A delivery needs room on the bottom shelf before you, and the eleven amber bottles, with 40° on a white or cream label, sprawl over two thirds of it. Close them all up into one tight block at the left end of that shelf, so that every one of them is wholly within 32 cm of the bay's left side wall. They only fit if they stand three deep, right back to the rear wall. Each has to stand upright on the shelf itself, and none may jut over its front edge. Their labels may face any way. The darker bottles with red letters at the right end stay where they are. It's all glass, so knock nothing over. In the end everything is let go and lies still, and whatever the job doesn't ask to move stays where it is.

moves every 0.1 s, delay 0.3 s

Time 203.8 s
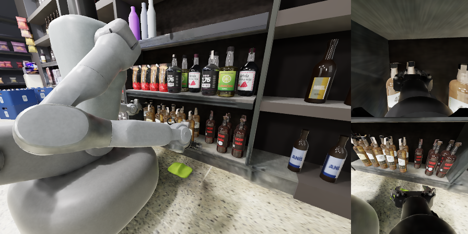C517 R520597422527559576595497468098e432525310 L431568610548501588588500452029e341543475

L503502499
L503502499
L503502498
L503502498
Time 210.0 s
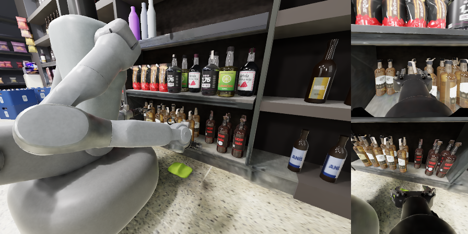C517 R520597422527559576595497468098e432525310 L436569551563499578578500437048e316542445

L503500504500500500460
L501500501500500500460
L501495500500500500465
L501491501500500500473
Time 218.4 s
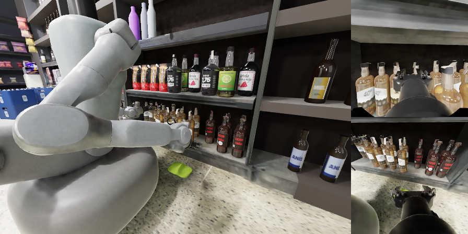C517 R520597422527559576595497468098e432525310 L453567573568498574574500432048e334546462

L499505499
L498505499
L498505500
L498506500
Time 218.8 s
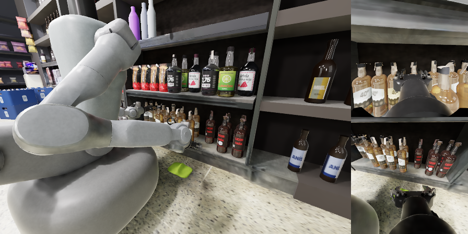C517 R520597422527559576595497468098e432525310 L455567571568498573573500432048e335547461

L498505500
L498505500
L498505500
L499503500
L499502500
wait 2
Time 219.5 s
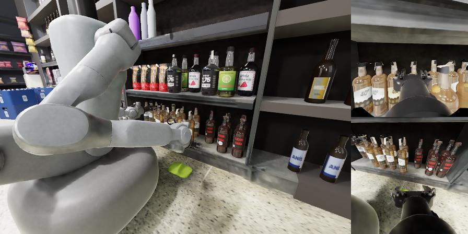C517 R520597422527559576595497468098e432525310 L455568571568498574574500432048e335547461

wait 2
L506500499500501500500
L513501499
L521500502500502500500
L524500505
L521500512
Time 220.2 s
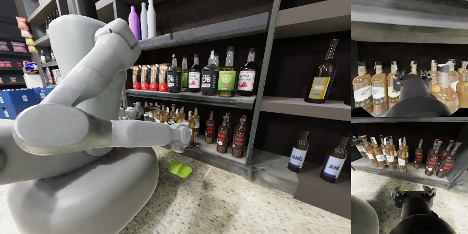C517 R520597422527559576595497468098e432525310 L457569571568499573573500432048e337547462

L519501514
L512501512
L510500509
L510500508
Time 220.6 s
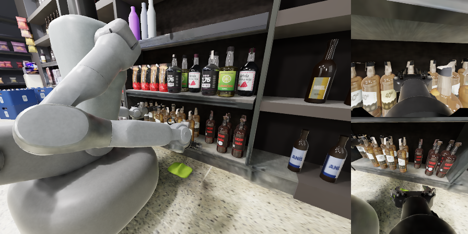C517 R520597422527559576595497468098e432525310 L465569575569499573573500431048e343548465

L509498506
L505499502501501499460
L503499500501501499460
L502499500500501500465
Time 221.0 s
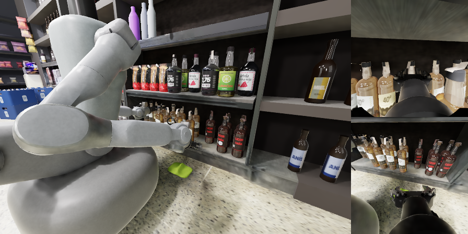C517 R520597422527559576595497468098e432525310 L468569579569499573573500431048e348548467

L502499500500501500473
L502499500500501500472
L501499500500500500472
L501494500
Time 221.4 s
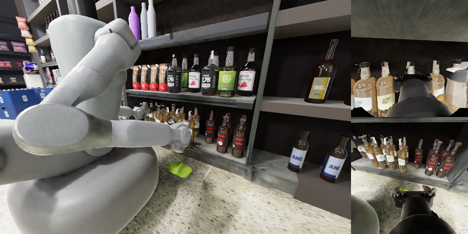C517 R520597422527559576595497468098e432525310 L468569579569498572572500431029e349548468

L501490500
L500486500
L501483500
L501483501
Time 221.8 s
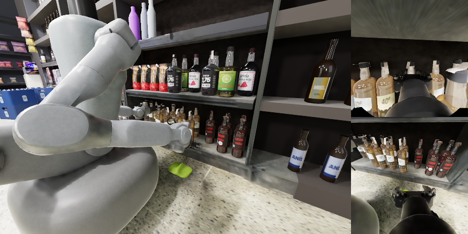C517 R520597422527559576595497468098e432525310 L468569579569500572572500431029e348548468

L502483502502500498490
L502483503502500497490
L502483503503500497490
L501483503503500497490
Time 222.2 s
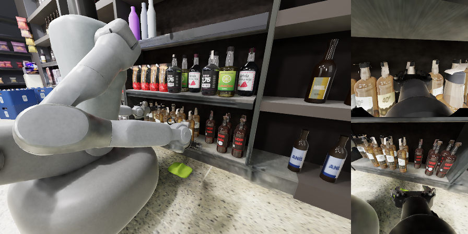C517 R520597422527559576595497468098e432525310 L468570578569502572572500431029e347548468

L502483503503500498490
L502486503
L501489503
L500493503
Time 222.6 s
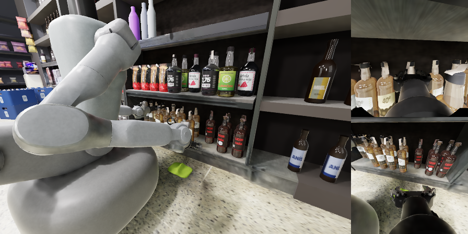C517 R520597422527559576595497468098e432525310 L468568578569501572572500431029e347548468

L500496501
L500498501
hold
hold
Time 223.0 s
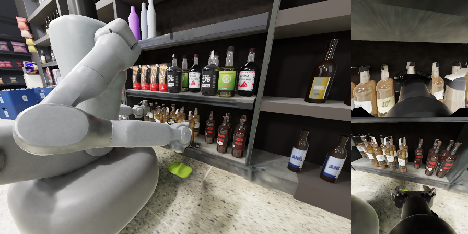C517 R520597422527559576595497468098e432525310 L469566578569499572572501431029e347548468

L497500505
L495500510
L492501517499500500490
L492502518498500501490
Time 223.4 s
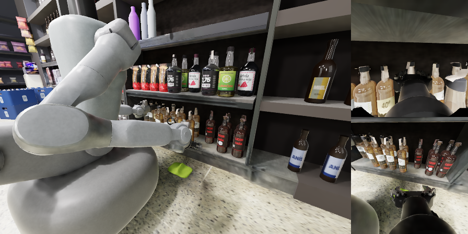C517 R520597422527559576595497468098e432525310 L469565579569499572572501431029e347547469

L493502514
L495503510
L496505509
L497505507
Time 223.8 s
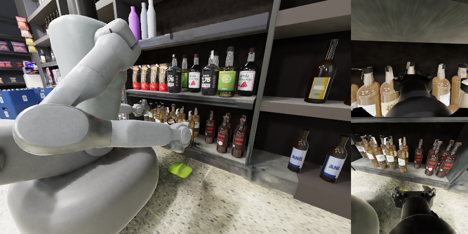C517 R520597422527559576595497468098e432525310 L466565585569500572572500431029e347546471

L497506504
L499508501
L500508500
L501508499
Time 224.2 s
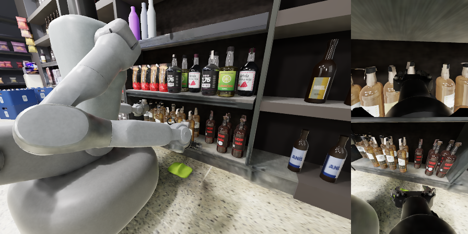C517 R520597422527559576595497468098e432525310 L465566588569500572572500431029e348546473

L502508499
L502509498
L502507498
L502505498
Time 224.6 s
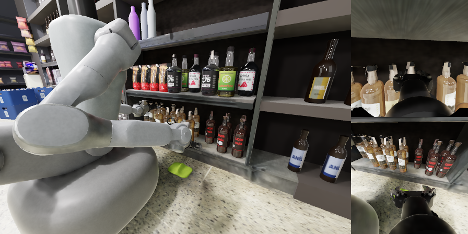C517 R520597422527559576595497468098e432525310 L464568588569500572572500431029e348546473

L502503498
L502502498
L502502497
L502502497
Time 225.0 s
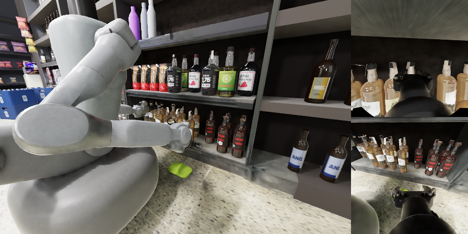C517 R520597422527559576595497468098e432525310 L464569588569500572572500431029e349546473

L502502498
L501502499
hold
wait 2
L499501500500500500520
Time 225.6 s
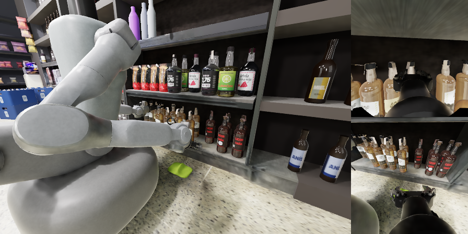C517 R520597422527559576595497468098e432525310 L465569588569500572572500431029e349546473

L499501500500500500520
L493503494499500501517
L485514485498500502505
L479512479
L477508476
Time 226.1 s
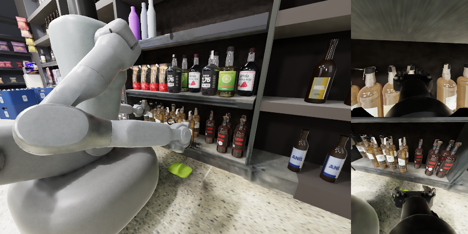C517 R520597422527559576595497468098e432525310 L465566588570498572572500430047e347546472

L479507472
L482507469499500501500
L486507467
L487508467
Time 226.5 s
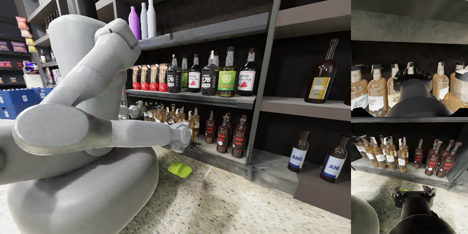C517 R520597422527559576595497468098e432525310 L457566579569498572572500431048e339546466

L489508467
L489508467
L490508466e486500475
L492508465e487500474
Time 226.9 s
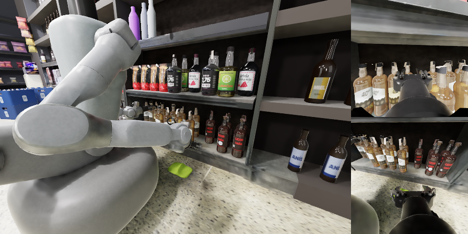C517 R520597422527559576595497468098e432525310 L452566567570498572572500430048e330546458

L493509466
L495508469
L497509477
L499509480
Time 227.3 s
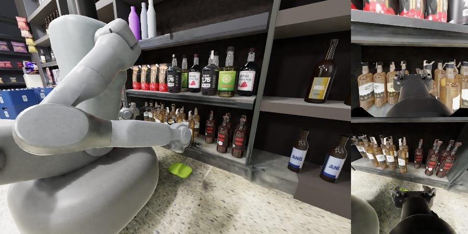C517 R520597422527559576595497468098e432525310 L449566554569497572572500431048e325546450

L499509481
L499510480
L499510484
L500510487
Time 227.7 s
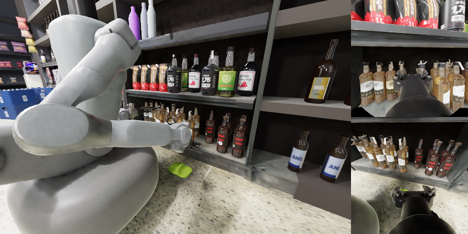C517 R520597422527559576595497468098e432525310 L449566547569497572572500431048e322545446

L500510488
L500510488
L500510488
L500510488
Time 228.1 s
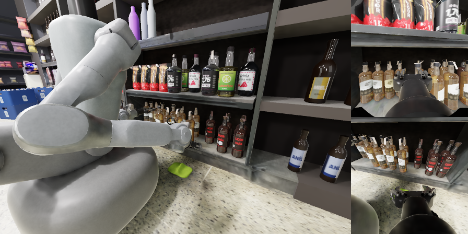C517 R520597422527559576595497468098e432525310 L449566543569497572572500431048e322545443

L500510490
L499510493
L498510496
L498510496
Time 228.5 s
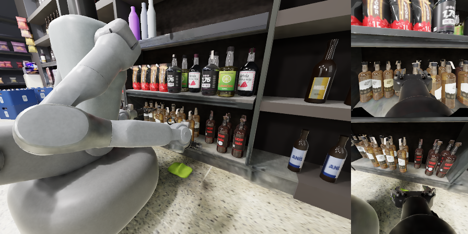C517 R520597422527559576595497468098e432525310 L450566540569497572572500430048e321545442

L498510496
L499508497
L499505499
L499502499
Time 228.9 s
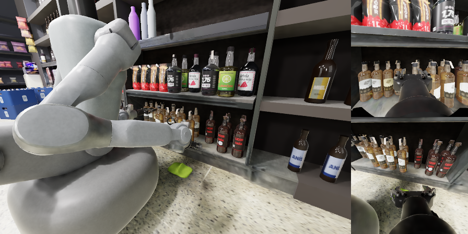C517 R520597422527559576595497468098e432525310 L450567539570498572572500430048e321545441

L500501499
hold
hold
hold
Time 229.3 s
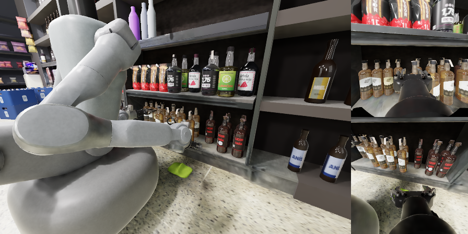C517 R520597422527559576595497468098e432525310 L450568539570499572572500430048e322545441

L509500498501500499500
L518501495
L523502502
L521502510
L512500510
L509502508
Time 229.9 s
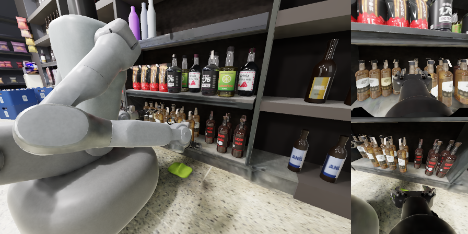C517 R520597422527559576595497468098e432525310 L456569538570498572572500430048e325547441

L510502509
L511500510
L507501507
L504501503500500500460
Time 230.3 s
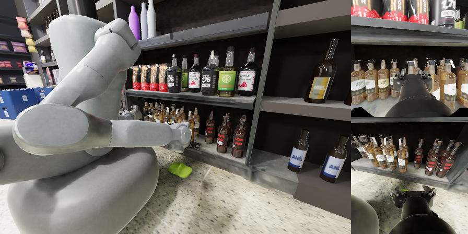C517 R520597422527559576595497468098e432525310 L460569542569498572572500431048e330549444

L502501501500500500460
L501500500500500500465
L500500501500500500472
L500500501500500500472
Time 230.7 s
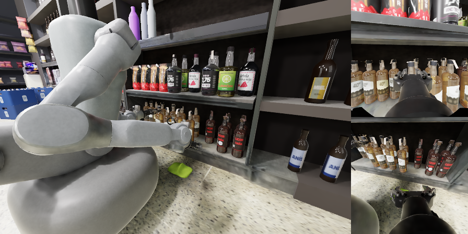C517 R520597422527559576595497468098e432525310 L462569543569498572572500431029e333550445

L500500500500500500472
L500495500
L500491501
L500487500
L500484500
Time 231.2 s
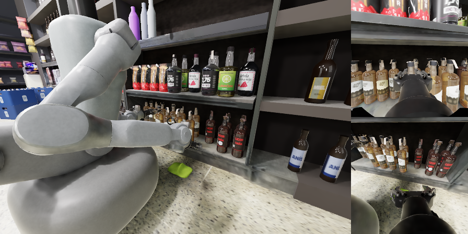C517 R520597422527559576595497468098e432525310 L462569543569499572572501431029e333550445

L500484501
L501484503502500497490
L501484503502500497490
L501485503502500497490
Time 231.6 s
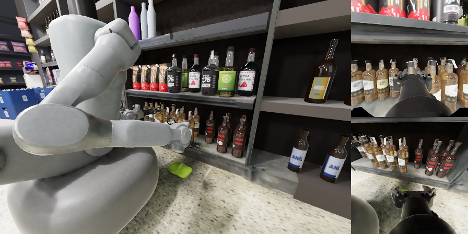C517 R520597422527559576595497468098e432525310 L462569543570501572572501430029e332550445

L501485503502500497490
L501484503502500498490
L501487503
L501491502
L500495502
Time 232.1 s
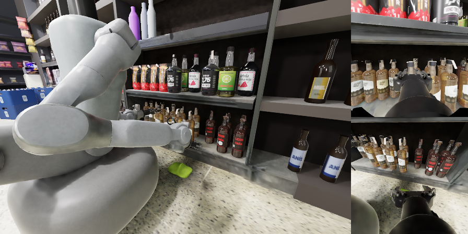C517 R520597422527559576595497468098e432525310 L462567543570500572572500430029e332549445

L500497501
L500497501
hold
hold
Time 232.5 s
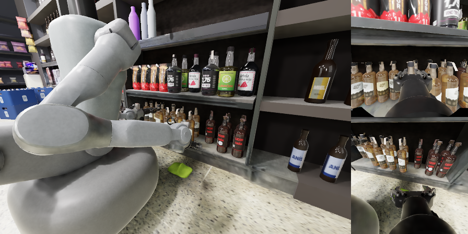C517 R520597422527559576595497468098e432525310 L462566543569499572572500431029e332549445

hold
hold
hold
L495500506
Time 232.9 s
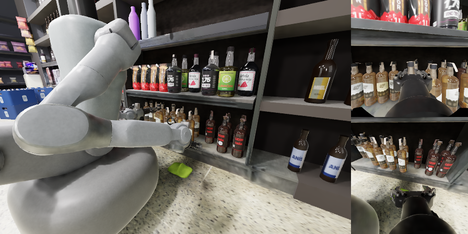C517 R520597422527559576595497468098e432525310 L462565543570499572572500430029e331549446

L489501513499498500490
L481500523499497501490
L478501527499497501490
L476500529500497501490
L476501528
L475503528500497500490
